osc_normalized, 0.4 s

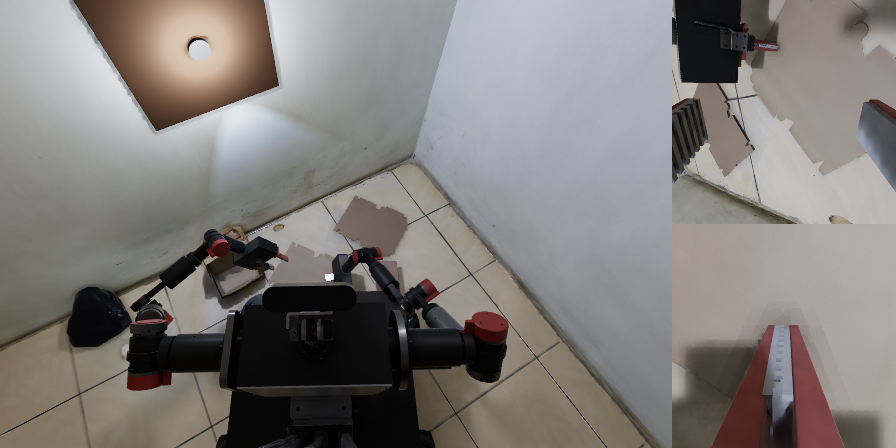R 377 -35 16, -2 31 -95, 100 10 1, 0. L 389 173 231, 0 -62 -79, -20 77 -60, 70. Camera -129 -40 1490, 48 -1 -88, -2 -100 0

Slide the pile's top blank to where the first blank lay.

[0.000, 0.003, 0.071, 0.000, 0.000, 0.000, 1.00, 0.000, 0.000, 0.000, 0.000, 0.000, 0.000, -1.00]
